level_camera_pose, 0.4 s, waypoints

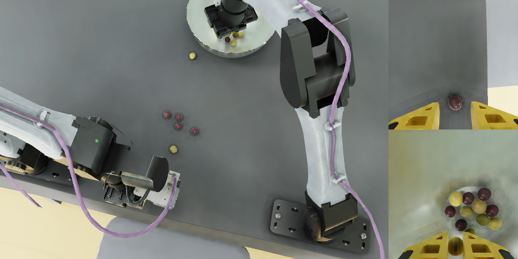R 77 812 551, -6 99 16, 93 0 38, 8. L -100 822 169, 25 96 -9, -30 -1 -95, 23. Camera 858, 0 94 35, 100 0 0
R519703388494599516593500538008 L475705292525596491470499405023

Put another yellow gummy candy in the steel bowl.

R521703387496599512593499536003 L477705292528596491471500404024
